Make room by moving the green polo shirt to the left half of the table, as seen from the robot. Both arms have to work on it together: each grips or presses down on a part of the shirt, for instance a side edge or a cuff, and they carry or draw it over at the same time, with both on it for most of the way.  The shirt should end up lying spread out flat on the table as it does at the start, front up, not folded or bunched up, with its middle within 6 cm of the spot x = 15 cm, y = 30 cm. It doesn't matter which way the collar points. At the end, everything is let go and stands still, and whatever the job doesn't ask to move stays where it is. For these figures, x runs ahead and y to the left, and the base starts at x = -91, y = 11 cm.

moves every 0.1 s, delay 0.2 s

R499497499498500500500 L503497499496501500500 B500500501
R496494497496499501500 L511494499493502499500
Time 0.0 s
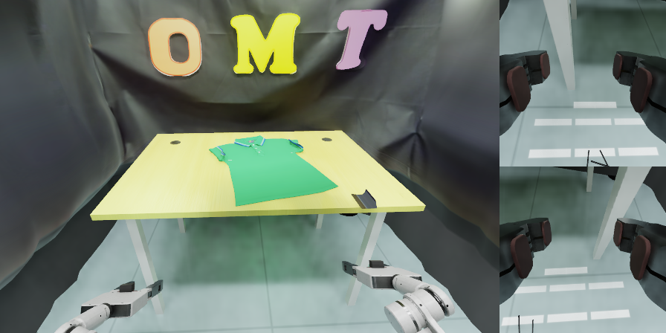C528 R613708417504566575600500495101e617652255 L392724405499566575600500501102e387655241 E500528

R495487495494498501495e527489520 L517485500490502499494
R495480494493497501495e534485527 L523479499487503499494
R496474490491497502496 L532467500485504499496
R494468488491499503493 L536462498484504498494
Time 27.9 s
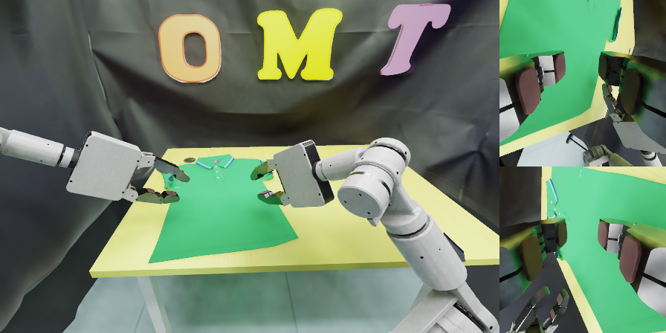C529 R509613414455558568532582452059e597616310 L448608407569558544549418531059e347602303 E500528

hold
hold
hold
hold
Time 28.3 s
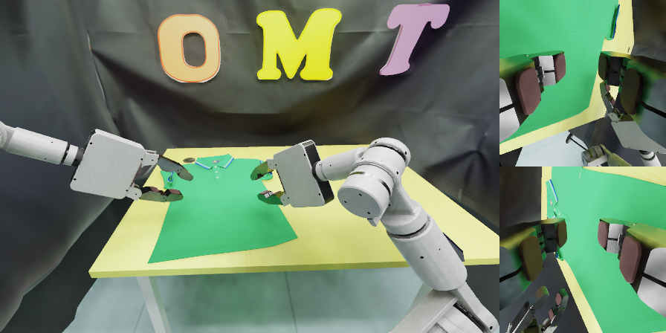C529 R509613414455558568532582452058e597616310 L449608407569558544549418531060e348601304 E500528

hold
hold
hold
hold
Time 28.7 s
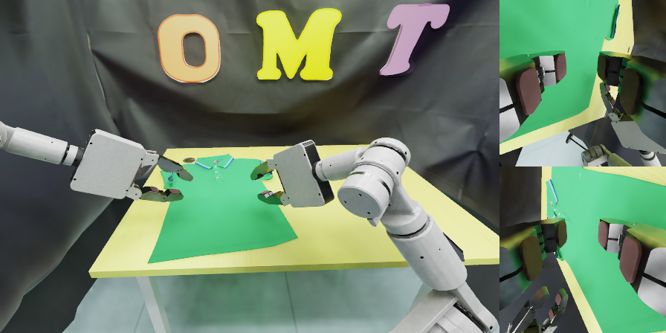C529 R509613414455558568532582452057e597616310 L449608407569558544549418531058e348601304 E500528

hold
hold
hold
hold
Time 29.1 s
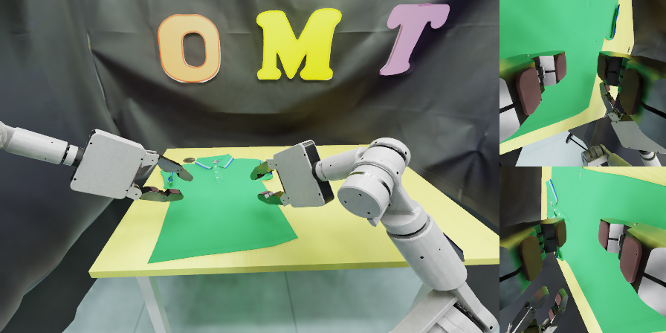C529 R509613414455558568532582452057e597616310 L449608407569558544549418531057e348601304 E500528

hold
hold
hold
hold
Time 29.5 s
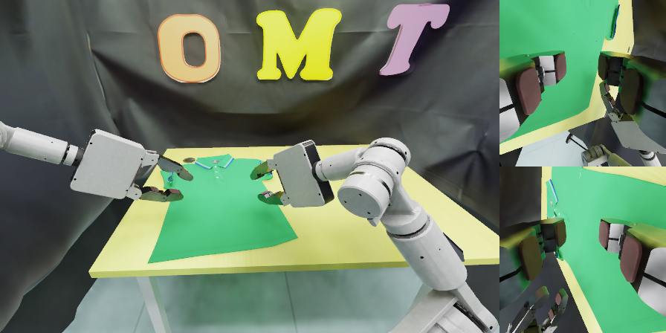C529 R509613414455558568532582452058e597616310 L449608407569558544549418531057e348601304 E500528

hold
hold
hold
hold
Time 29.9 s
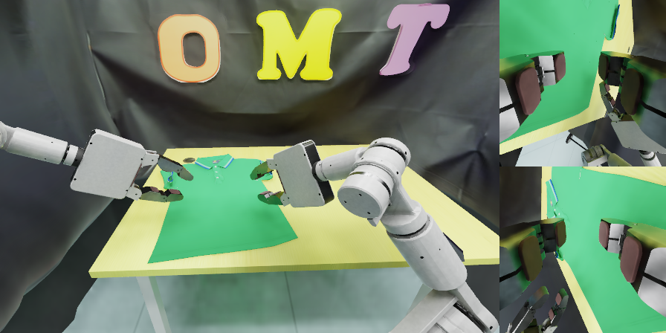C529 R509613414455558568532582452059e597616310 L449608407569558544549418531058e348601304 E500528

hold
hold
hold
hold
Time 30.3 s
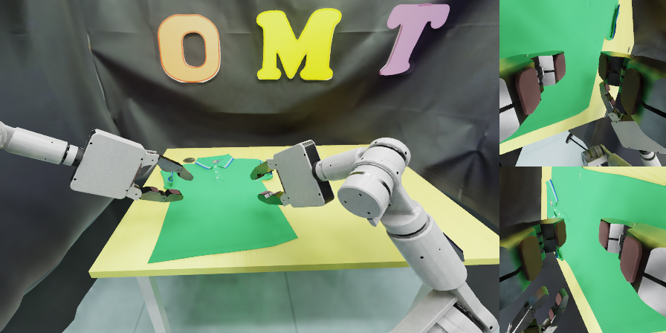C529 R509613414455558568532582452060e597616310 L449608407569558544549418531059e348601304 E500528

hold
hold
hold
hold
